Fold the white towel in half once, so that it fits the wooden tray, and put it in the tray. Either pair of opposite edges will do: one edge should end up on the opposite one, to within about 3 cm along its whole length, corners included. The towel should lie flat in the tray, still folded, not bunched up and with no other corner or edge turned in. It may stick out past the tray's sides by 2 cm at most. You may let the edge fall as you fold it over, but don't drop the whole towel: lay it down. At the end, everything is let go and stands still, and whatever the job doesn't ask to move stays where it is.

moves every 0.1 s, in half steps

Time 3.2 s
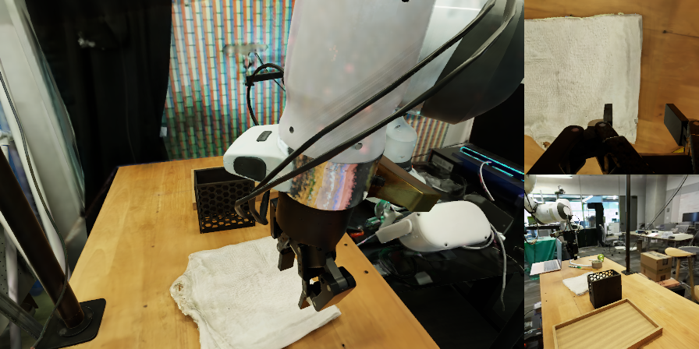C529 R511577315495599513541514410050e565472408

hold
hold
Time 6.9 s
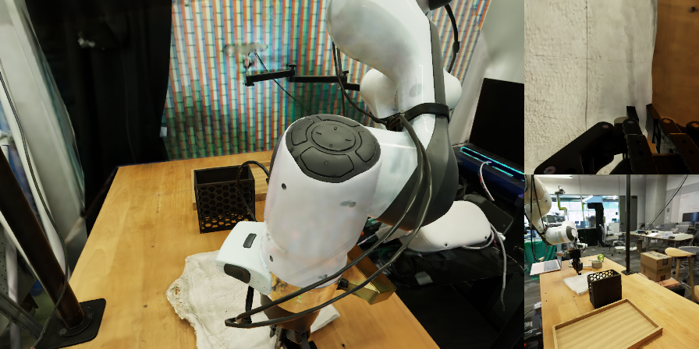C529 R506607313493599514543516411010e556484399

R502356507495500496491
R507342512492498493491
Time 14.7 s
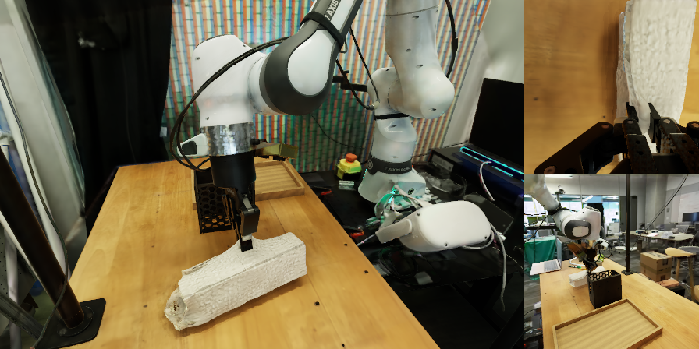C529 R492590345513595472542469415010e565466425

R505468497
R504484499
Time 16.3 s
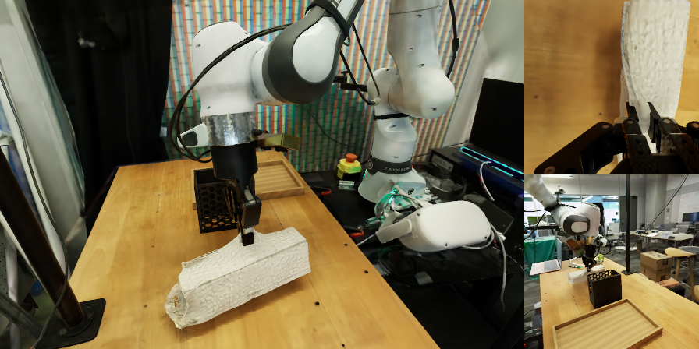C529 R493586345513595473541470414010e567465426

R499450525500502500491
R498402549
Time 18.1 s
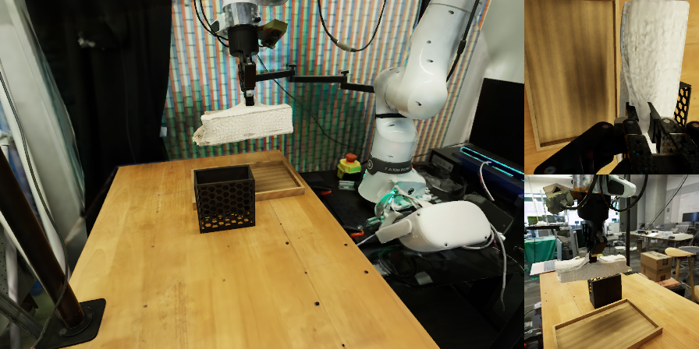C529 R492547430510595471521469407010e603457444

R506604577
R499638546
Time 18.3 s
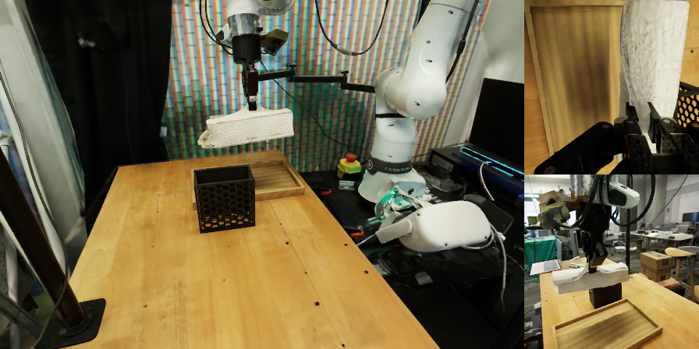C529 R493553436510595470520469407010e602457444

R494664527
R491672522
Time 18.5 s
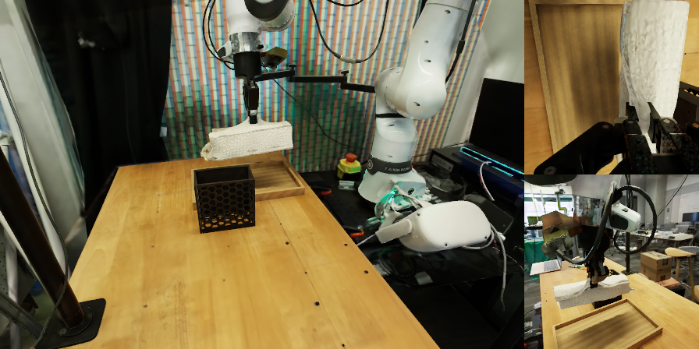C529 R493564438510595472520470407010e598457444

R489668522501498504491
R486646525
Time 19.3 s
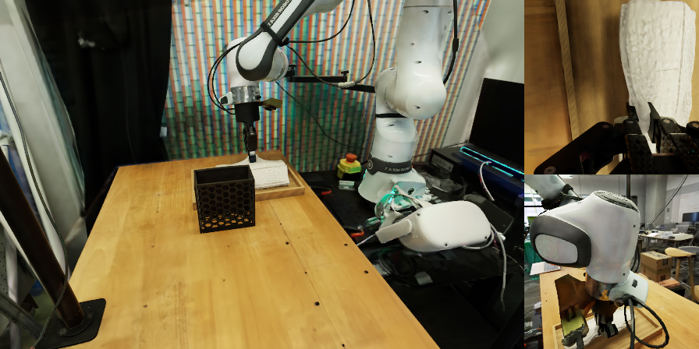C529 R492595446511595472520470407010e578460445

R487562515498498506491
R488546511498500506491
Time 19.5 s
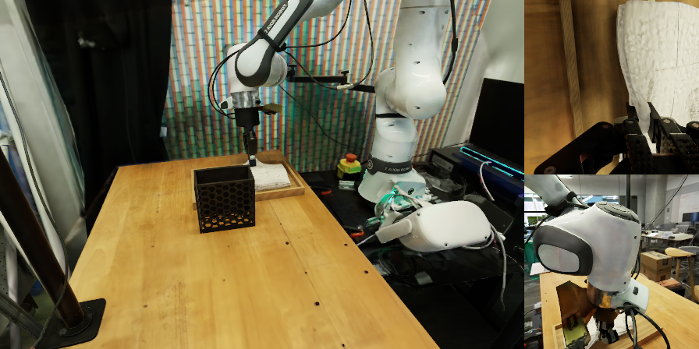C529 R491600447511595472520470407010e574461445

R487530509498500508491
R488518507498500508491
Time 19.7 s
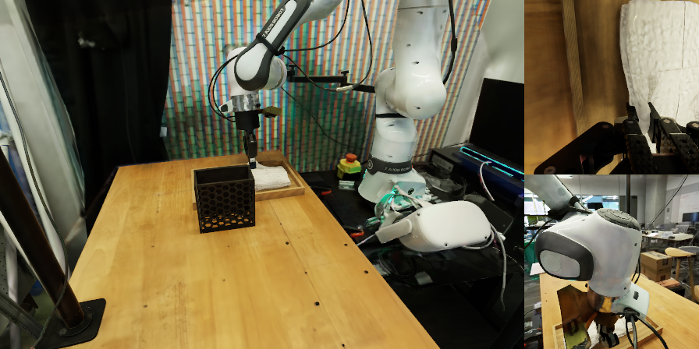C529 R491601447511595472520470407010e573461446

R488512507498500508491
R488510507498500508491
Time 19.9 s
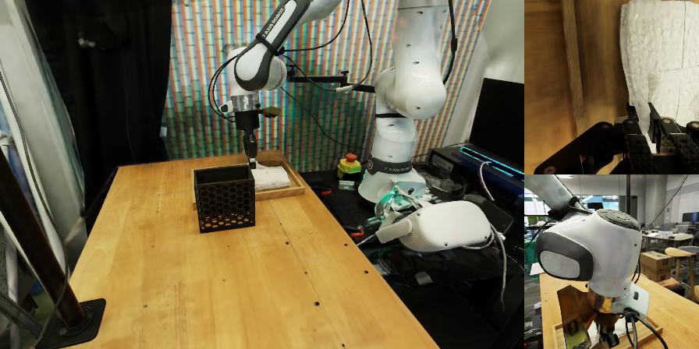C529 R491601447511595472520470407010e573461446

R488510507498500508491
R492510506
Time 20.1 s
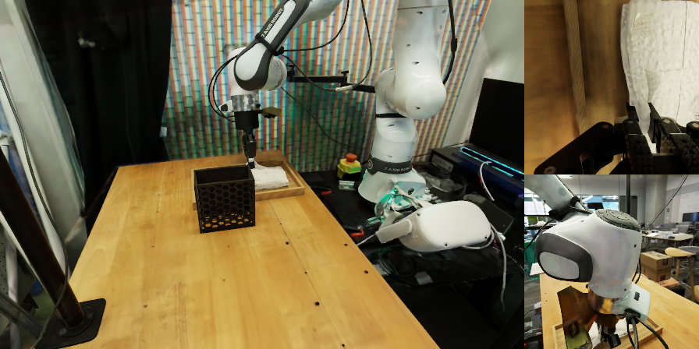C529 R490601447509595471520470407010e573461446

R496510505
R499508502
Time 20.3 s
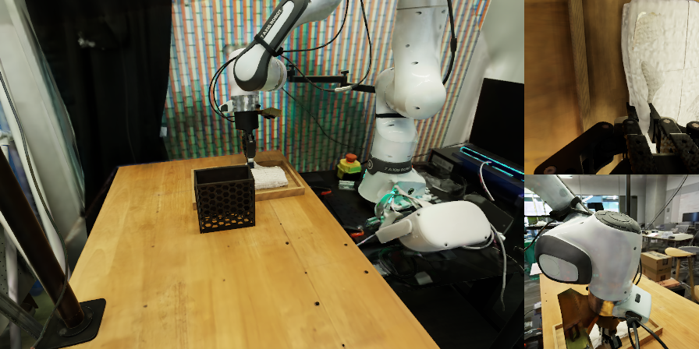C529 R490602448508595471521470407010e572461446

R502506499
R502502499
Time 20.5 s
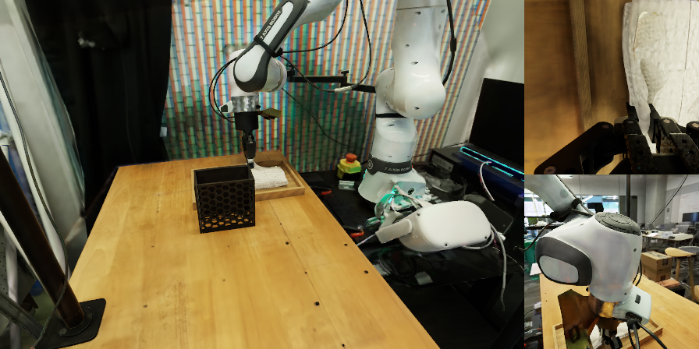C529 R490603448508595471521470407010e572461446

hold
hold
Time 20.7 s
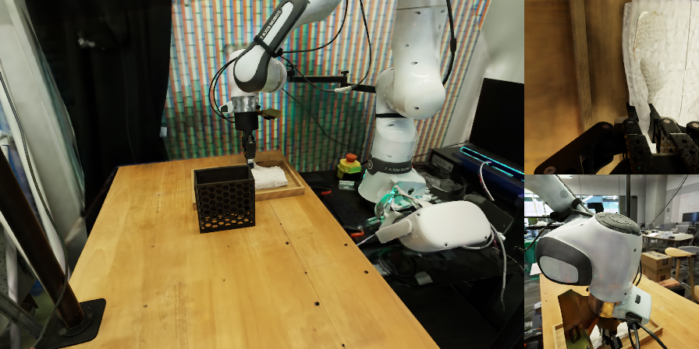C529 R490603448508595471521470407010e572461446

R502500499501500498521
R502500499501500498521
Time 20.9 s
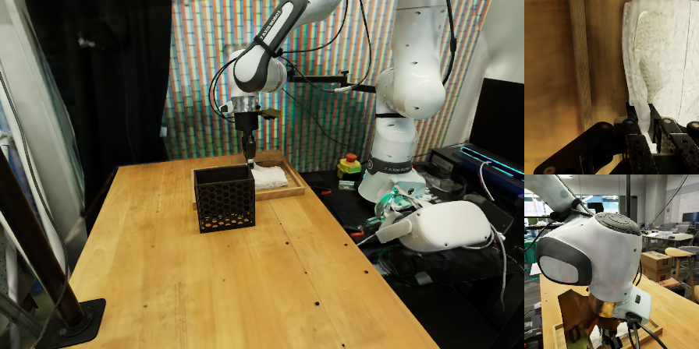C529 R490603448508595471521470407015e572461446

R502468499501500498520
R502438499501500498510
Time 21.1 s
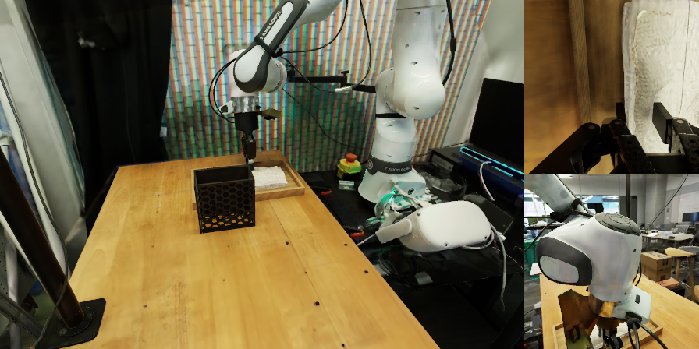C529 R489602448508595471521470407030e572461446

R504390495510500501515
R505346489518500503513
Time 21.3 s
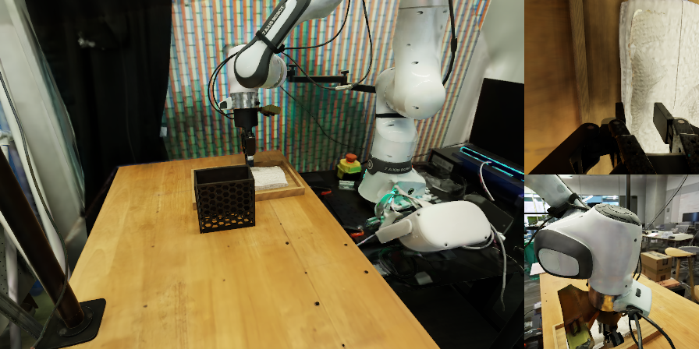C529 R489598448507596473522472407033e576460446

R506308479531502507540
R512288468543502511535
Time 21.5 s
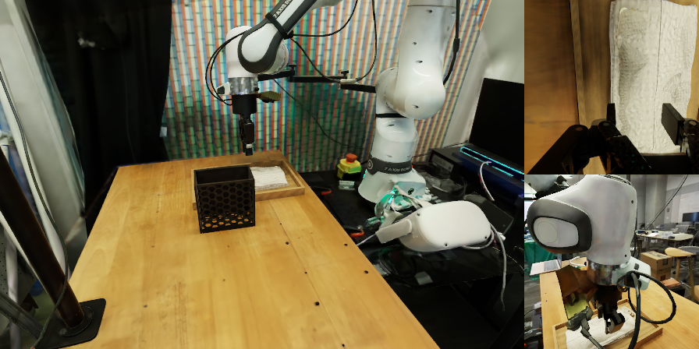C529 R488585447505598480524479405049e585458445

R515310469543504509539
R520340475539506508530
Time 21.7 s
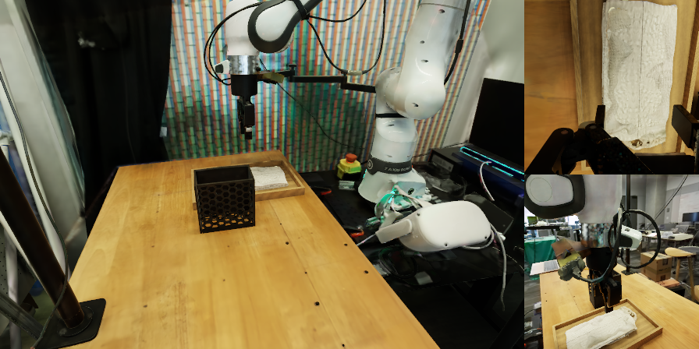C529 R488572443501600490525490404067e596457443

R520398489526506504521
R516444503516506501513
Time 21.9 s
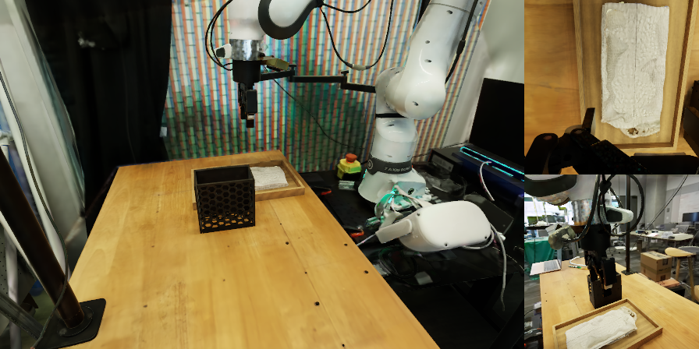C529 R488564441499600496525497403082e602457442

R512476510509506497500
R511490512506506495500
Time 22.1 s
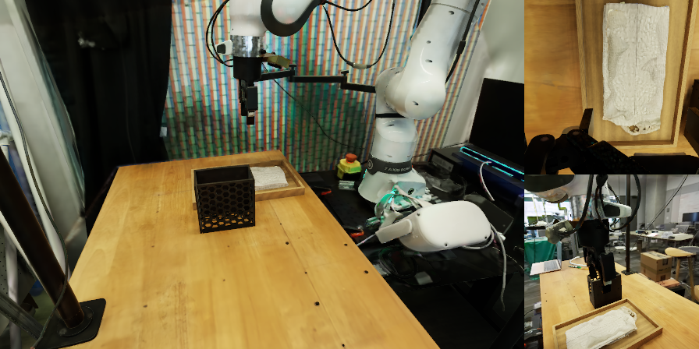C529 R488563442498600497525498403084e604458442

R510492509506506495500
R510492509506504495500
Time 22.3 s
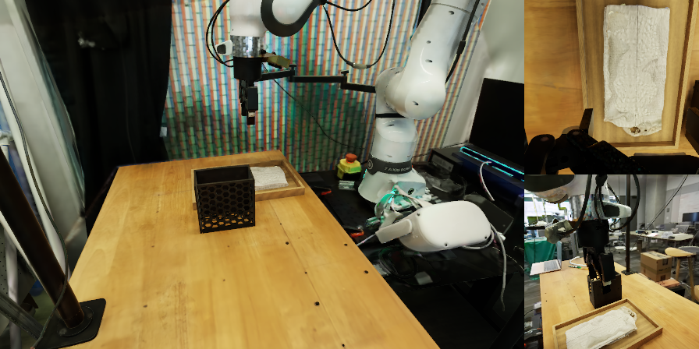C529 R489563442499600498524499403084e604458442

R508492507504504495500
R503490503
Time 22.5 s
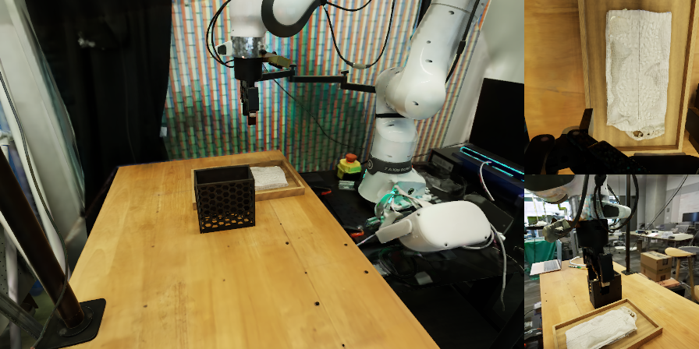C529 R490563443500600499523499403084e604458442

R500490500
R498492499
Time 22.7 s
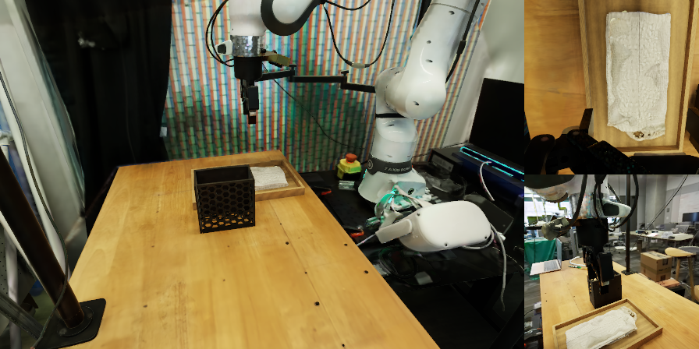C529 R490562443501600500522499402084e604458442

R498496499
hold
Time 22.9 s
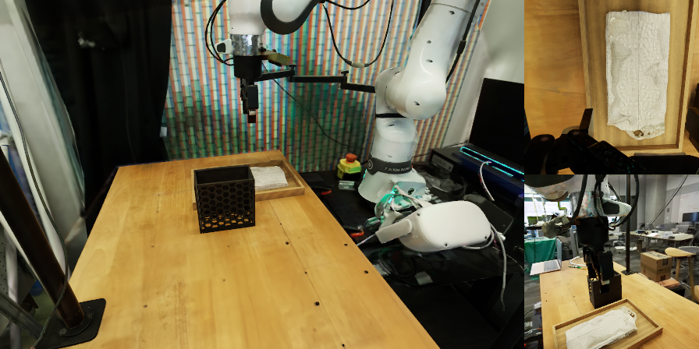C529 R490562443501600499522499402084e604458442

hold
hold
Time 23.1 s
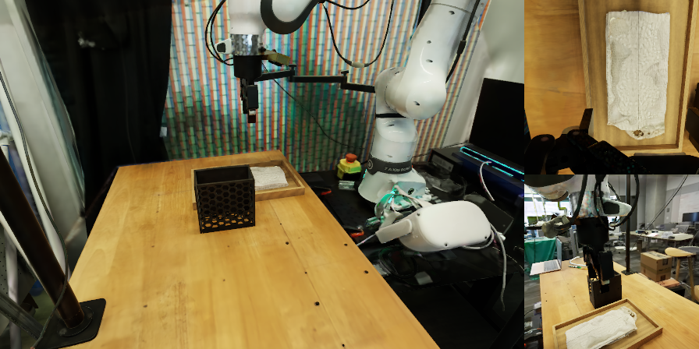C529 R490562443501600499522499402084e604458442

hold
hold
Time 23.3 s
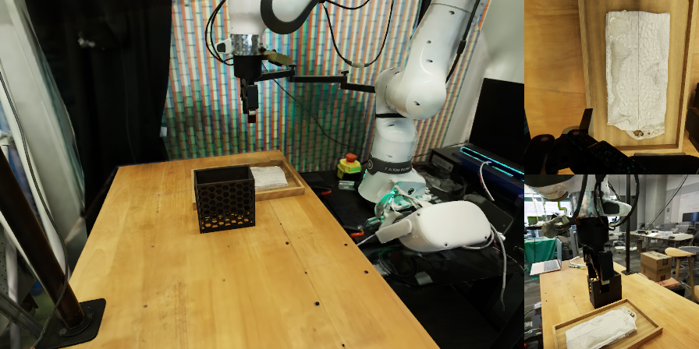C529 R490562443501600499522499402084e604458442

hold
hold
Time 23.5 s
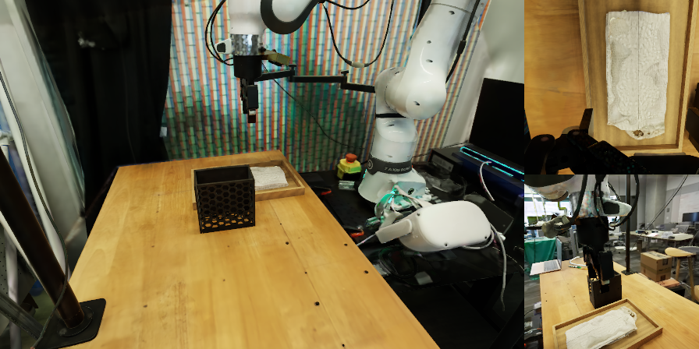C529 R490562443501600499522499402084e604458442

hold
hold
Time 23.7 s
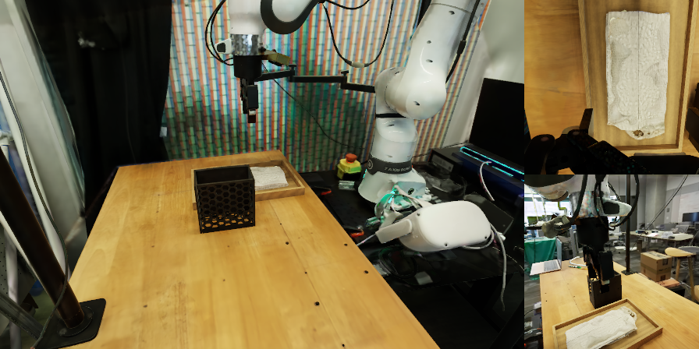C529 R490562443501600499522499402084e604458442

hold
hold
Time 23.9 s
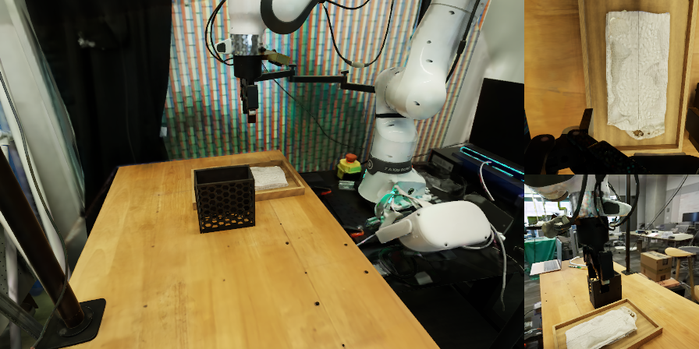C529 R490562443501600499522499402084e604458442

hold
hold
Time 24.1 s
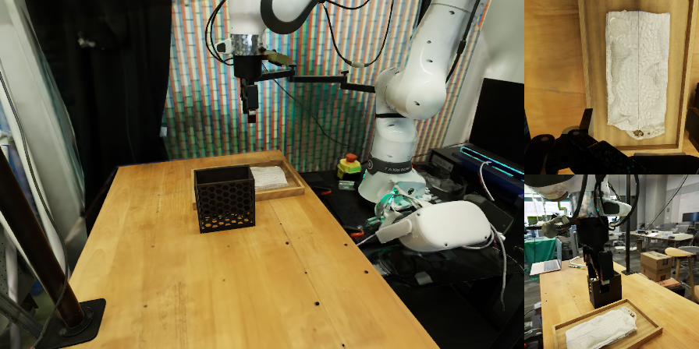C529 R490562443501600499522499402084e604458442

done
